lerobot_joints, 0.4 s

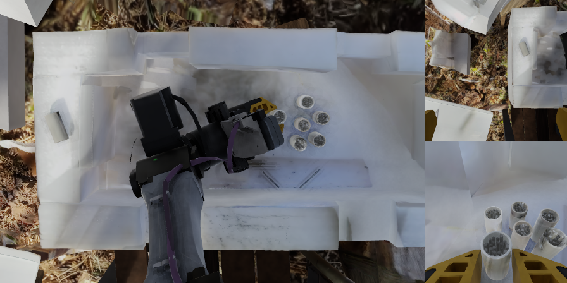R joints 18 130 67 -21 65 83, 396 -176 63, 33 -85 -42, -93 -36 1, 20. L joints 14 77 98 -83 5 12, 275 200 389, 48 2 -88, 1 -100 -1, 93. Camera 442 -113 869, -10 3 -99, 0 -100 -3
{"right_j1.pos": 18.2, "right_j2.pos": 130.3, "right_j3.pos": 66.7, "right_j4.pos": -20.8, "right_j5.pos": 65.2, "right_j6.pos": 82.7, "right_grip.pos": 21, "left_j1.pos": 13.6, "left_j2.pos": 77.3, "left_j3.pos": 98.5, "left_j4.pos": -83.1, "left_j5.pos": 5.4, "left_j6.pos": 11.8, "left_grip.pos": 100}

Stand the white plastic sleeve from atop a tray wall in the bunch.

{"right_j1.pos": 17.3, "right_j2.pos": 134.8, "right_j3.pos": 67.0, "right_j4.pos": -14.8, "right_j5.pos": 69.6, "right_j6.pos": 81.7, "right_grip.pos": 8, "left_j1.pos": 13.6, "left_j2.pos": 77.3, "left_j3.pos": 98.5, "left_j4.pos": -83.1, "left_j5.pos": 5.4, "left_j6.pos": 11.8, "left_grip.pos": 100}
